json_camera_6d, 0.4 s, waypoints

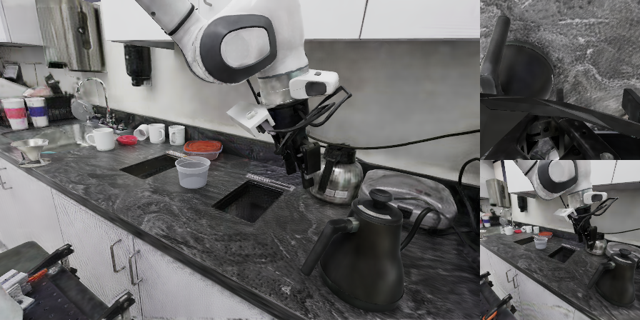R 124 36 499, 25 87 43, -30 -35 89, 62. Camera 379, 6 -93 -35
{"arm": {"position": [0.124, 0.036, 0.499], "rotation": [-0.920, 0.348, -0.178, -0.304, -0.352, 0.886], "gripper": 0.062}}

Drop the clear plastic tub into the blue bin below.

{"arm": {"position": [0.034, -0.006, 0.656], "rotation": [-0.924, 0.326, -0.200, -0.312, -0.339, 0.888], "gripper": 0.062}}
